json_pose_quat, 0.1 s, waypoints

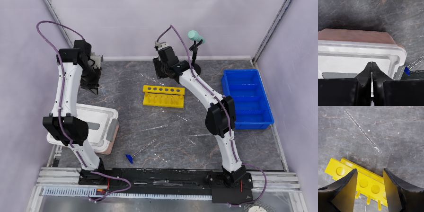R 497 18 186, 70 32 -64, 37 -93 -6, 41. L 335 311 247, 24 -1 -97, -7 -100 0, 0. Camera -154 -13 967, 50 4 -87, 3 -100 -4
{"right": {"position": [0.497, 0.018, 0.186], "rotation": [0.107, -0.891, -0.158, -0.412], "gripper": 0.041}, "left": {"position": [0.335, 0.311, 0.247], "rotation": [0.003, 0.992, -0.037, 0.122], "gripper": 0.000}}

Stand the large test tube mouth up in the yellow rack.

{"right": {"position": [0.537, 0.045, 0.164], "rotation": [0.187, -0.836, -0.304, -0.417], "gripper": 0.042}, "left": {"position": [0.334, 0.311, 0.247], "rotation": [0.004, 0.992, -0.042, 0.118]}}
